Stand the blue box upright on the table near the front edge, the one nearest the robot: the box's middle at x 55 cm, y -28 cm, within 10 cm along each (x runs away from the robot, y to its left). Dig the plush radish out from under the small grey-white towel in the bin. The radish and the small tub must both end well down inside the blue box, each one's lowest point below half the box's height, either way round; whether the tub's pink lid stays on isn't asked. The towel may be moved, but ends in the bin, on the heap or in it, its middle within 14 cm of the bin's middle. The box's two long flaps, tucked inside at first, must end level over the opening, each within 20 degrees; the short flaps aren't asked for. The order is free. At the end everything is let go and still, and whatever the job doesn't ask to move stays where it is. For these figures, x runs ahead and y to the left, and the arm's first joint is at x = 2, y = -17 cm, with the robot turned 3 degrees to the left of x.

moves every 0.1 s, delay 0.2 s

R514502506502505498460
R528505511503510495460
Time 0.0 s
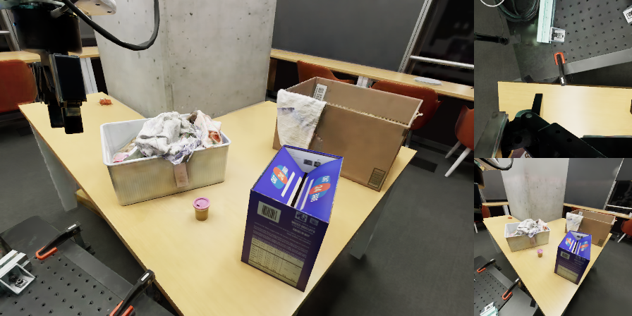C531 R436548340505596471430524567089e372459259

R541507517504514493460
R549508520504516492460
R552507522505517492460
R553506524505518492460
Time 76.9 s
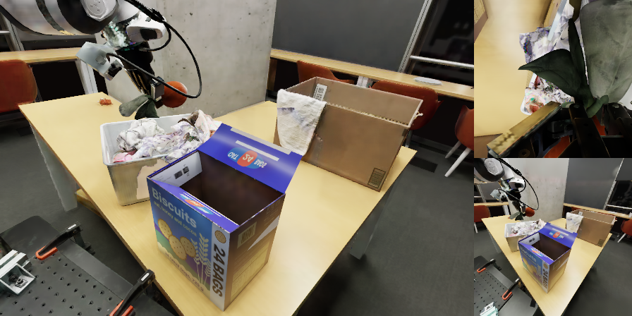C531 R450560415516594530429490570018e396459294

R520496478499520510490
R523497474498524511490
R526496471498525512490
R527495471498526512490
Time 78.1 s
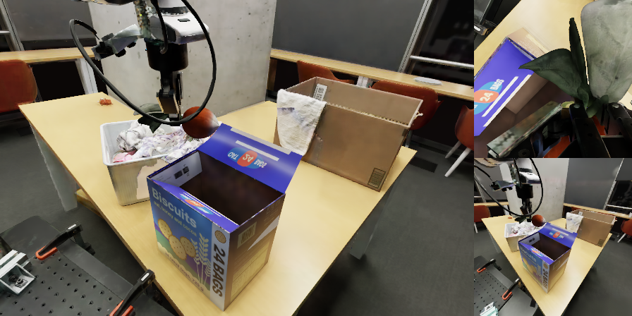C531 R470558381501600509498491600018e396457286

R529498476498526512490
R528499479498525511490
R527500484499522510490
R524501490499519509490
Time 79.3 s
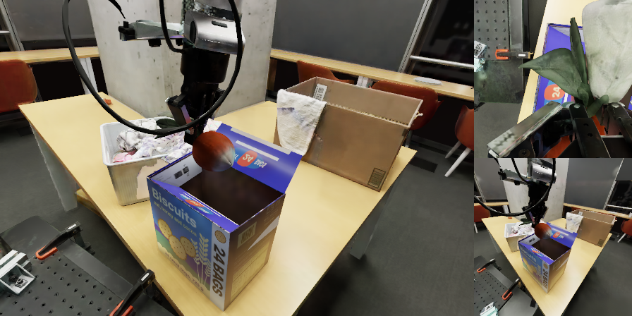C531 R483556358483598504549505587018e402458286

R514501505502507504490
R513501507502505503490
R512501509502504503490
R510501511502502502490
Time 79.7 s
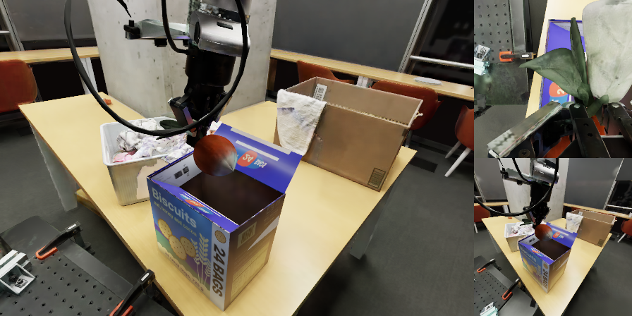C531 R484556356481598504554507584018e403458286

R510502511503502502490
R510502511503502502490
R510502511503502502490
R509502509
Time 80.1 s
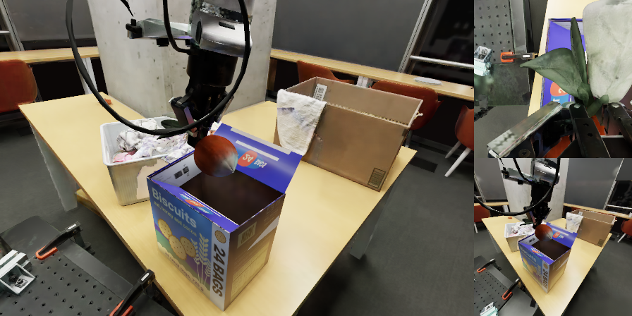C531 R484556356480598504555508583018e403459286

R507502507
R504501504
R501500502
hold
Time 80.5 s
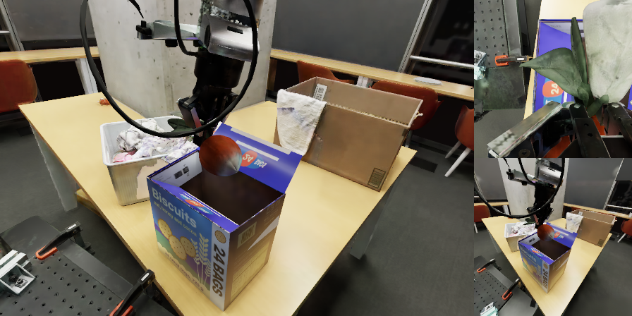C531 R487557358479598506557507582018e406459287

R498498499
R497498499
R498499499
R498499499
R498499498
R498499498
R498499498
R498499498
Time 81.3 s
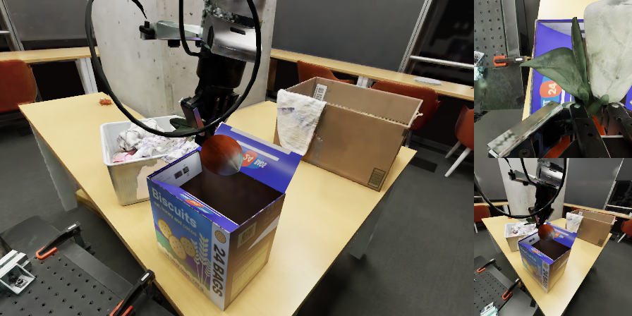C531 R487557359479597506556507582017e406460288

R498500498
R498500499
R498501499
R499502499
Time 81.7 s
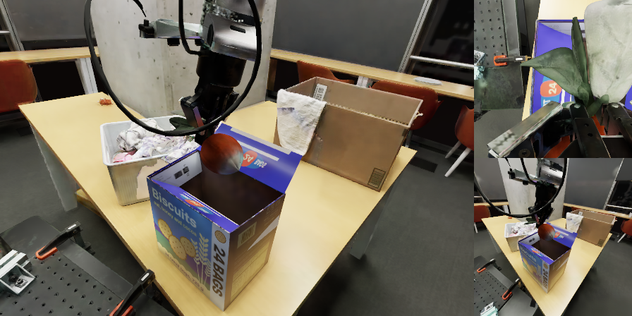C531 R487556359479598507556507583017e406460288

R499502499
hold
hold
hold
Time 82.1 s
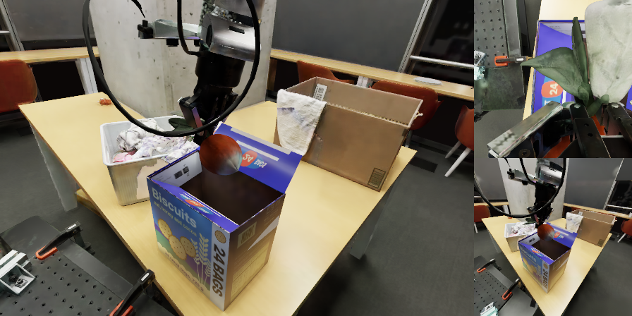C531 R487556359478597506556507583017e406460288

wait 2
R506514498499506499490
R511528495498512499490
R511527496498512500490
R510535498498510500490
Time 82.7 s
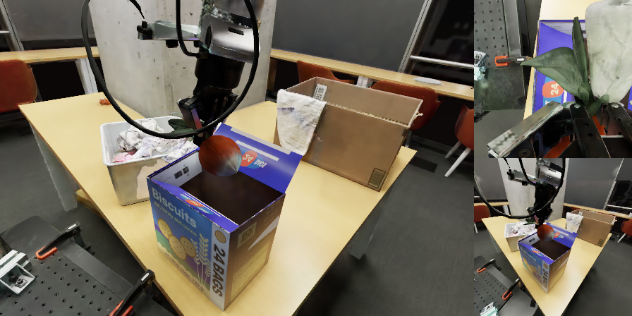C531 R487558358479598507557507582017e406460288

R510540501498508500490
R508547503499507500490
R507551504499505500490
R506553504499504500490
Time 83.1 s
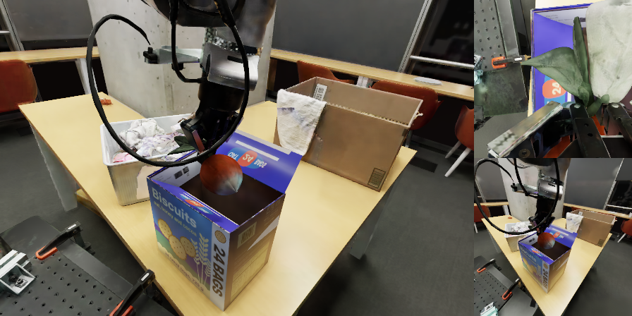C531 R488567356479598507563508577018e408460289

R506552505499503500490
R504551506
R502551507
R499552507
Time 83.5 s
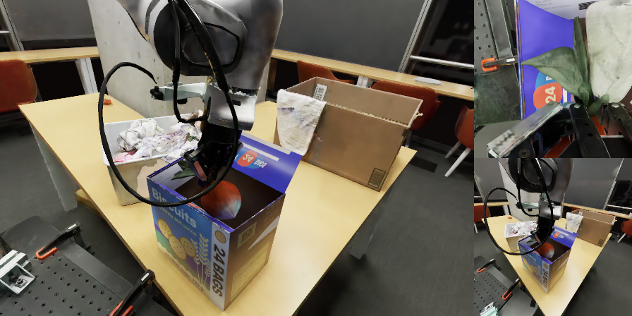C531 R489581356479598506565509575018e413463292

R496553508
R497553507
R498553507
R500550506
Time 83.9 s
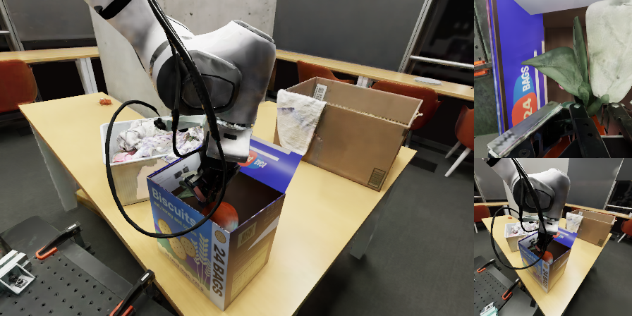C531 R488595356479598506566509574018e419466296

R501545505
R502538505
R502527506
R502522506
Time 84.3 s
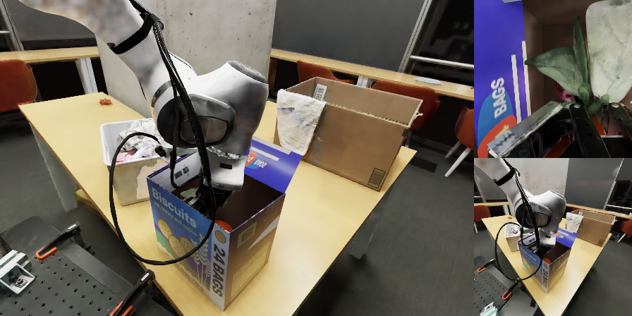C531 R487608356479598506566510574018e424470300

R502519506
R502519506
R502519506
R502518506
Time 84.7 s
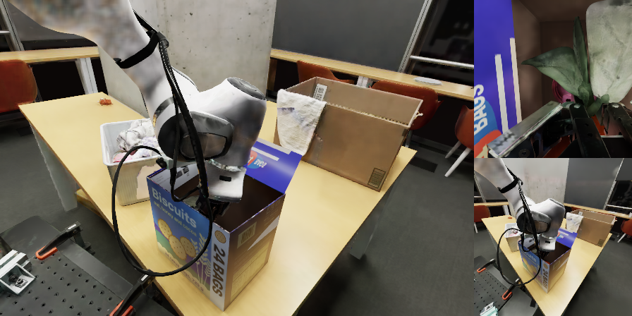C531 R487614356479598506566510574018e426472301

R502518506
R502517506
R502517506
R502514506
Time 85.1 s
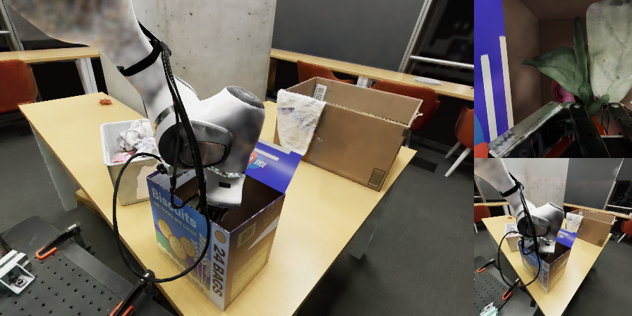C531 R487617356479598506566510574018e428473302

R502511506
R502509507
R502507507
R502507506
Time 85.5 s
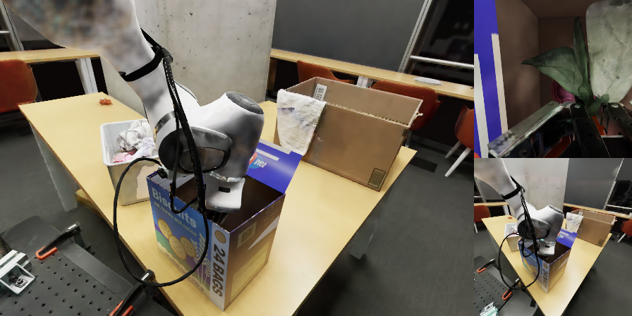C531 R487619356479598506566510574017e429474303

R503505505
R504503503
R504501501
R502500499
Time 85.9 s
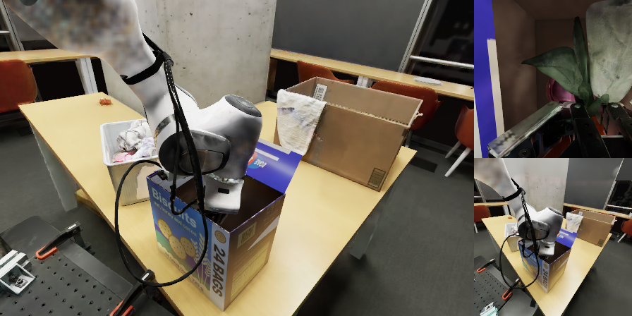C531 R487621357479598507566509575017e430475304

hold
hold
hold
hold
